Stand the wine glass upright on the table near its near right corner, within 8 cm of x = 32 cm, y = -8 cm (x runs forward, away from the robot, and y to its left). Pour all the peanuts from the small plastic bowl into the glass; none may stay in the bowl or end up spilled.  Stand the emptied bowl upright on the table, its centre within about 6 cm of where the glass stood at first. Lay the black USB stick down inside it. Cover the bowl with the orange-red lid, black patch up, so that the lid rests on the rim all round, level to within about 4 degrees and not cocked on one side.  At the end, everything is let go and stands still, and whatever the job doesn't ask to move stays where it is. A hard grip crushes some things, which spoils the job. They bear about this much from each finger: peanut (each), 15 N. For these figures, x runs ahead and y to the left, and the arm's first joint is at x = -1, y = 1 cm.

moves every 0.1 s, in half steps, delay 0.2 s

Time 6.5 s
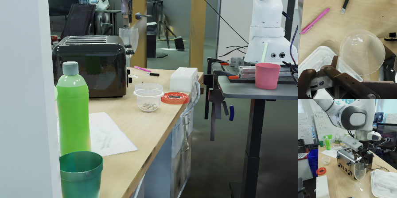C517 R478537609502600500492500400089e579411598

R503526508
R505522507
R505522507501498504500
R506522508502498506500
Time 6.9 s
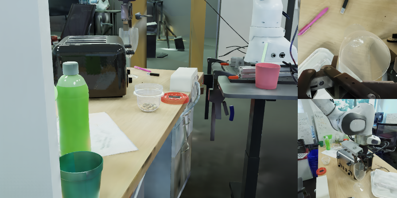C517 R478541609503600500492500400089e577412599

R505524507501498504500
R505526507
R505522507
R505516507
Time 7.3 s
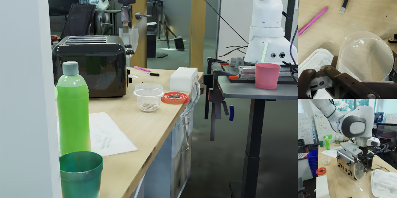C517 R478543610502600500492500400089e576413599

R505510507501498504500
R505506507499498506500
R505504507499498506500
R505504507501498504500
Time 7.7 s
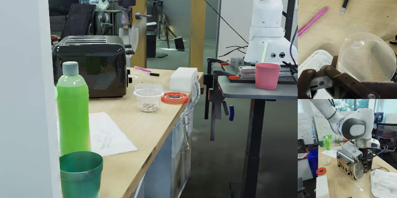C517 R478545610503600500492500400089e575413599

R507504507
R506502505
R503498505
R502496503
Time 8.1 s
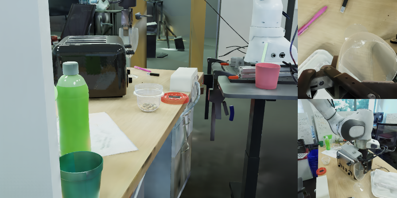C517 R478546610501600500492500400089e575413599

R501494502
R503494501
R502494499
R502494499
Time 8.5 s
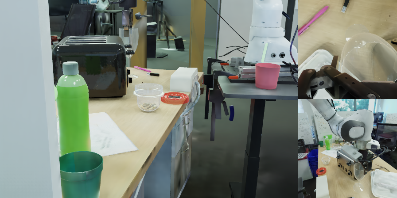C517 R479546610501600500492500400089e575413599

R502494499
R503496501
R504498499
R504500499
hold
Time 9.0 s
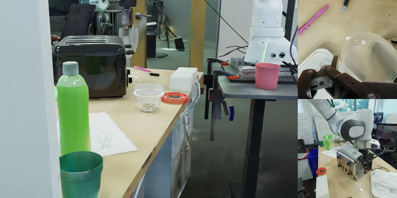C517 R478546610500600500493500400089e575413599

hold
hold
hold
R500500500500498500460
R500500500500498500460
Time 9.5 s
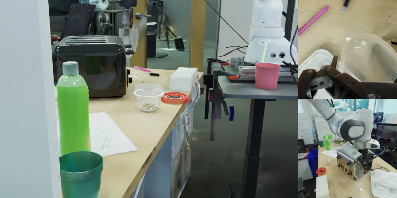C517 R479546610500600500493500400089e575413599

R500500500500500500460
R500500500500500500460
R500500500500500500460
R500500500500500500460
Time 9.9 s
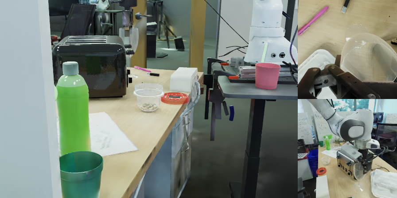C517 R479546610500600500493500400081e576413599

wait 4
R506474501
R513448501500502500490
R541442506500508500490
R568444511500512500490
R583458515501516502490
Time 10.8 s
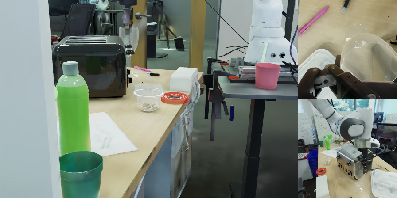C517 R479543610500600500493500400081e577412599

R596474516503518501490
R602486517503520501490
R597492518503520501490
R596494519502522503490
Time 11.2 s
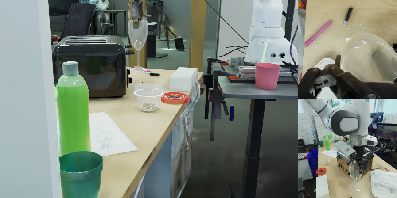C517 R490538612501600499488499401081e588407599

R594492520503522505490
R591490519503522505490
R593488518503522505490
R593486518503522505490
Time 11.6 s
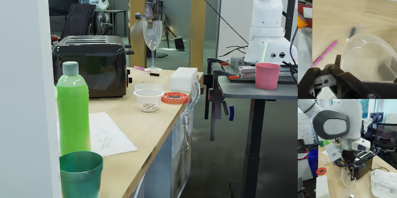C517 R507539614503600499478499402081e600404599

R589486519502522506490
R590486521503522508490
R588486522503522508490
R581486519505520507490
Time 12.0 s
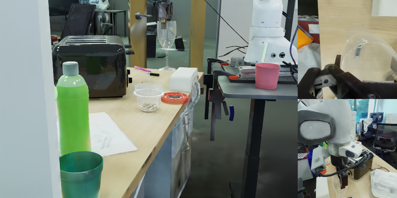C517 R520539616503600498471499404081e611402599

R558484513503516508490
R542494512503514508490
R530504511503514508490
R522512514503512505490
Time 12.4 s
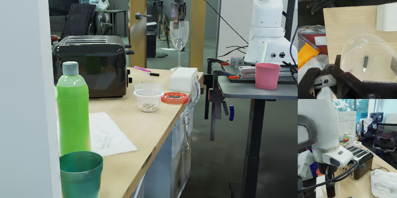C517 R533539618503600498465499407081e622402598

R512510514503510505490
R502510513503508505490
R494508512503508505490
R489510512503508505490
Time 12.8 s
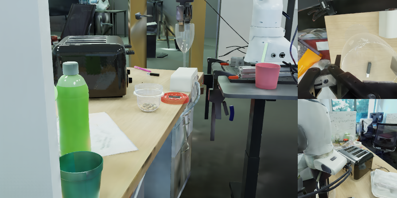C517 R538542618502600498462499408081e626403598

R487512514503506505490
R486512515504506502490
R486516515504506502490
R486518515504506502490
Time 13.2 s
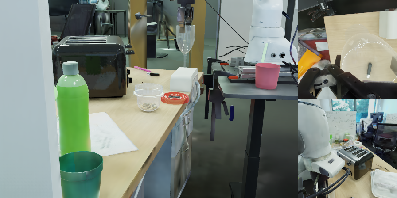C517 R538543618501600498461499408081e626403598

R484516516503506501490
R484512516503506501490
R483508514503506501490
R481506515503506501490
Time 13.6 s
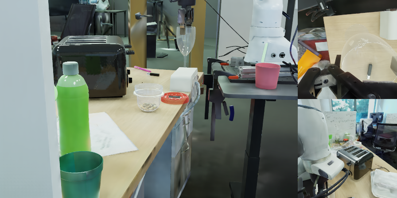C517 R539545618501600498461499408081e625402598

R481504515504506502490
R481504515504506502490
R485502513
R488502511
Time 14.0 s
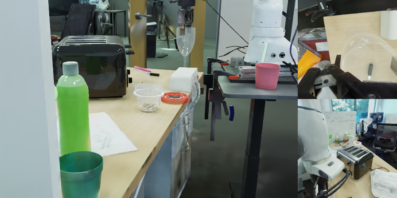C517 R538545618500600499460499408081e624402598

R490500507
R493500505
hold
hold
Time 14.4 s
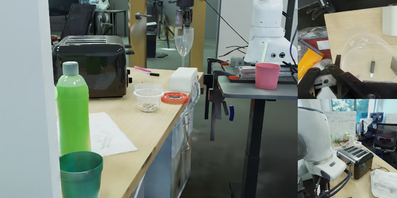C517 R537546619500600500459500409081e622402599

hold
hold
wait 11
R503500498500500500514
R503500498500500500508
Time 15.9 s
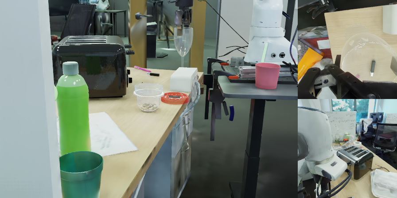C517 R536546620500600500459500409081e621402599

R503500498500500500508
R502500499500500500505
hold
R497496499
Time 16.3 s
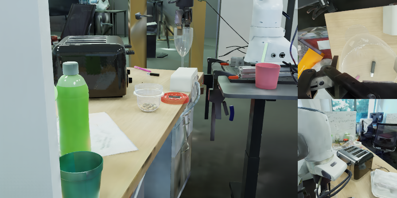C517 R537546619500600500459500409089e621402599

R497496499
R497496499
R497496499
R497496499
R497496499
R497462499
R497428499
R497398485496506498500
R496378469493512497500
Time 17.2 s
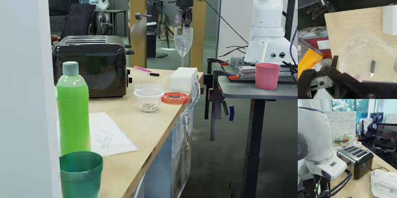C517 R537545619500600500459500409089e623402598

R492410440487524499500
R490448412482532498500
R491484409481530496500
R488504399478532493500
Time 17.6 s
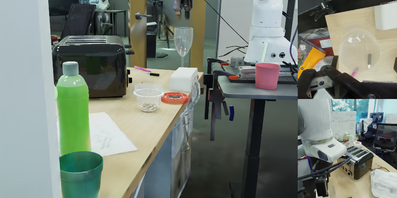C517 R535530617500600499452499413089e635404596

R485512394475534493500
R486514405477530492500
R485518401476532490500
R483520398476536490500
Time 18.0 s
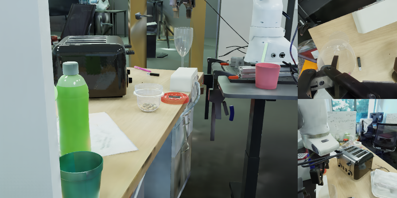C517 R534529605499600491437493422089e637405595

R482520408479532490500
R474522403479532490500
R469524400477534492500
R469522410478530493500
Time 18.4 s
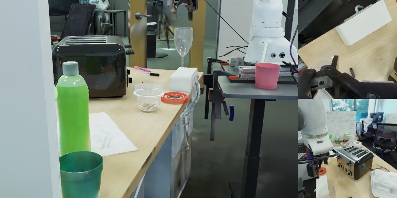C517 R533530593500598483425488435089e635404596

R467526406478532493500
R463528401477536492500
R466526412480532492500
R463528409482532491500
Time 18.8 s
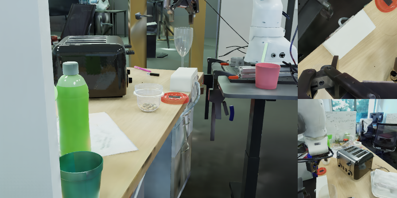C517 R530532580497596473414484452089e630403596

R458532405479536490500
R461530415482530491500
R458536412482532491500
R455540410482534491500
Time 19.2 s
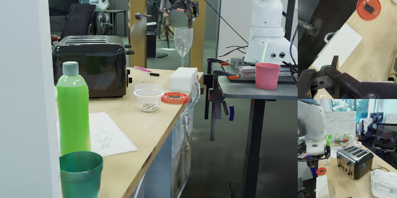C517 R527534570494594467407482467089e625403596

R459536419483530493500
R456542416482532491500
R453546411482536491500
R455544421484532491500
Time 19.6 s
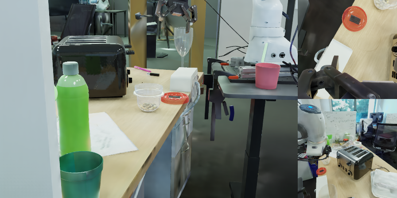C517 R522537559490591460403482483089e617402595

R454550420484530491500
R450554418484534491500
R454550427485528493500
R450556425487528495500
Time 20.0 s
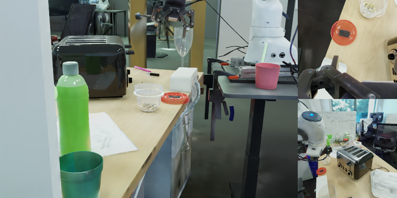C517 R517540548485587453401485505089e606403591

R446562423487530495500
R451558432489526495500
R450564428488528494500
R448568424488532494500
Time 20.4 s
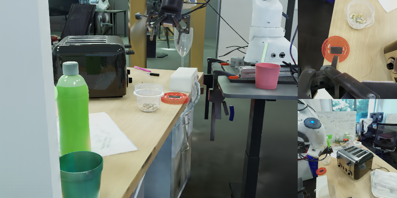C517 R511544538479584449403488521089e597405586

R453562433489528495500
R453566433489526495500
R457564438491526494500
R459562441492524496500
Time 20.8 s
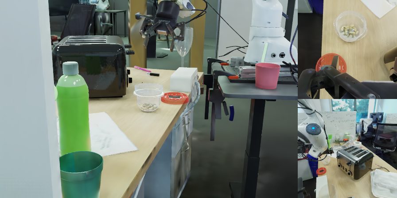C517 R506548529474581447407493535089e588408582

R466556451495520496500
R473552458496516498500
R478548464499514498500
R480546470499512498500
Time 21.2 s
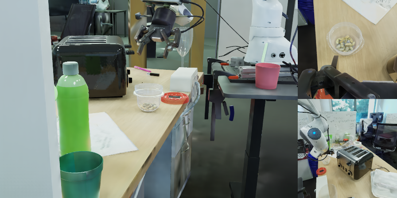C517 R500553521469577445412498547089e580413577

R483544475502512499500
R485542479502510499500
R486542480502510499500
R486542480502508499500
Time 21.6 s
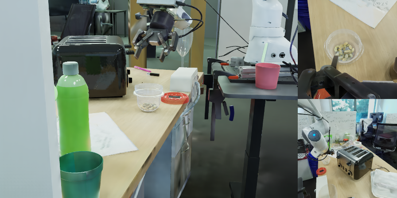C517 R498554518466576445414499551089e577415575

R487542482502508499500
R489540488504506499500
R493538493
R495536496
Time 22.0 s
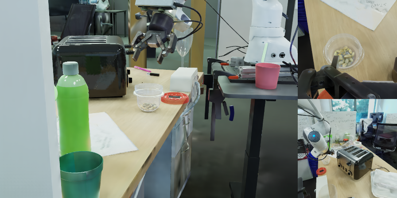C517 R497555515465575445416501555089e576416574

R498534497
R499534498
R499532498
R499524498
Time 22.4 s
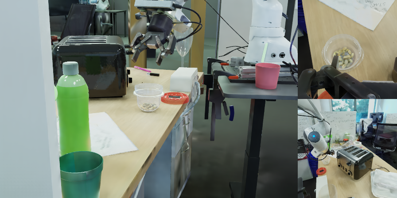C517 R496557515464576446417501556089e574417573

R497512499
hold
R498494501
R500492500
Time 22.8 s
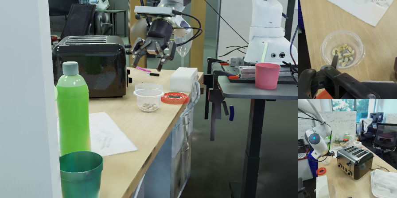C517 R496561515464577447417500556089e572419571

R503492501
R503492501
R503492501
R503492501
R503492501
R503492501
R503494501
R504494502
R506496501
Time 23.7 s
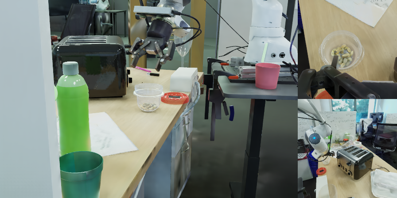C517 R495561514464577447417500556089e572419571

R507498503
R507500503
R507500503
R506500501
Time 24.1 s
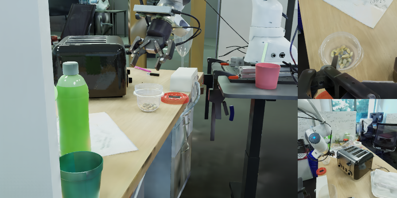C517 R495560514464577447417499556089e572419571

hold
hold
hold
hold
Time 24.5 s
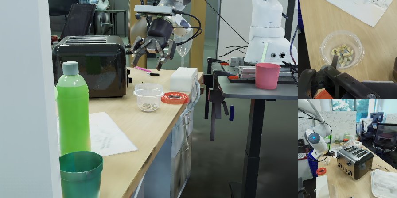C517 R496560515464577447417499556089e573419571

R491516484497500499460
R483530473497500499460
R482532471497500499460
R476544468500500500460
R473552468500498500473
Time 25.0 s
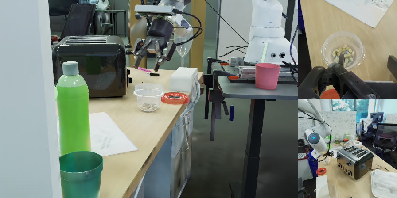C517 R496560513464576447417500556057e572419571

R468554468501498502482
R469552476503500501493
R468550478
R470546482
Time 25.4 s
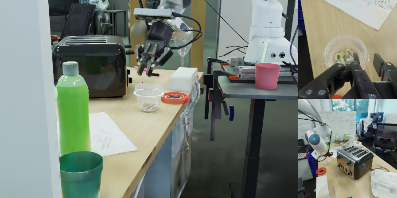C517 R496563510464576446417501556030e571421569

R470544484
R471542486
R471542486
R475540488
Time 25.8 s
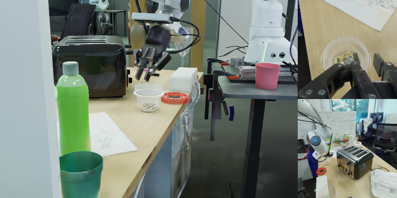C517 R494566508465576446417501556030e568424567

R477536492
R479532495
R481530496
R479528498
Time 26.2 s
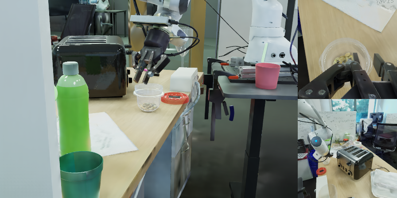C517 R493567507465576446417501556030e567426566

R482526498
R483526497
R489520498
R494512499
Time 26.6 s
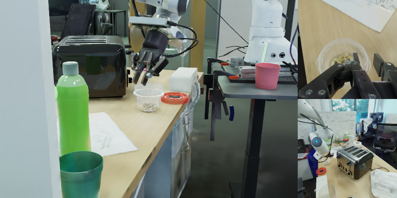C517 R492569507464576447417500556030e566427565

hold
R499496503
R501492502
R503492501
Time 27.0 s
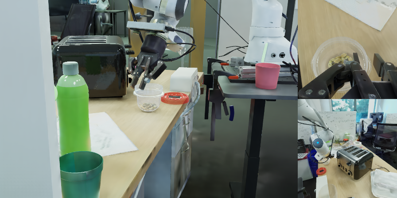C517 R491572506464577447417500556030e564429563

R504492502
R504492502
R504492502
R504492502
R504492502
R504492502
R504494502
R506496501
R507498503
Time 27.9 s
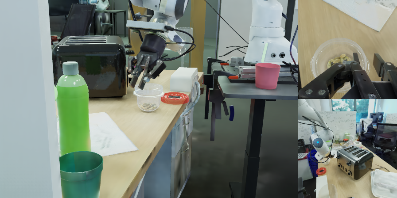C517 R490571506464577447417499556030e564429563

R507500503
R506500501
hold
hold
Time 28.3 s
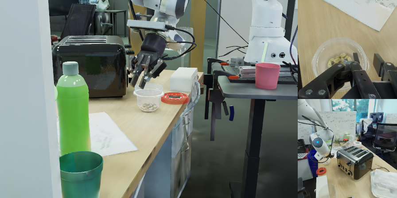C517 R491571507464577448417499556030e565429564

hold
hold
R498500497497500499470
R498500497497500499470
R498500497497500499471
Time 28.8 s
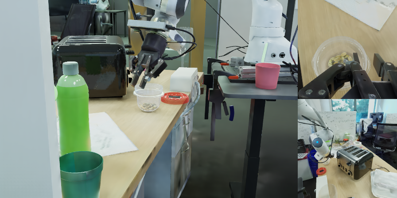C517 R491571507464577448417500556030e565428564

R499500498497500499486
hold
hold
hold
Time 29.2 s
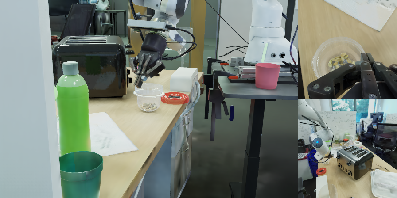C517 R491571506464577447417500556004e565428564

hold
hold
hold
hold
R502472499
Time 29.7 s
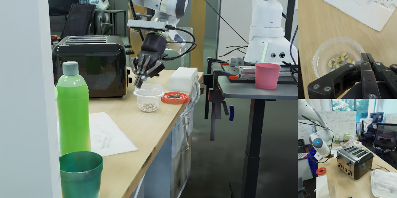C517 R491571507464576447417500556004e565428564

R502442499
R507408507503498498496
R514384517506498498496
R530376540510498498496
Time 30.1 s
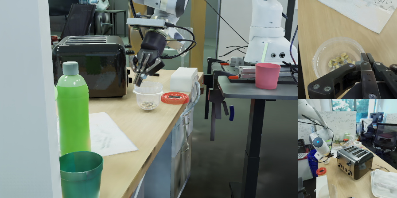C517 R490568506464576446417501556004e566427566

R546378556514496495496
R559404571517496493496
R566426578517496493496
R566444581517496493496
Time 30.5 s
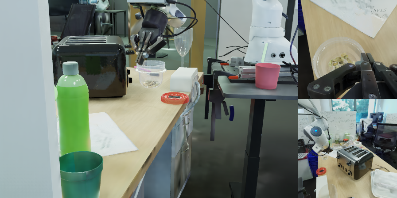C517 R493551510467579448417501555004e575417573

R564456582517496493496
R564460578517496493496
R564458575516496491496
R560456576516496491496
